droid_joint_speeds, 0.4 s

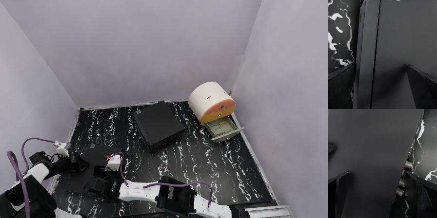R joints 75 142 113 -14 45 63, 252 271 49, 82 31 -48, 10 -90 -42, 84. L joints 39 97 54 -28 45 30, 307 419 46, 63 -40 -66, -13 -90 42, 85. Camera -48 -33 873, 65 -2 -76, -7 -100 -3

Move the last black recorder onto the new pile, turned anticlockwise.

[-0.12, -0.17, -0.34, 0.44, -0.31, -0.28, 0.05, 0.00, -0.46, -0.62, 0.76, -0.10, -0.70, 0.05]
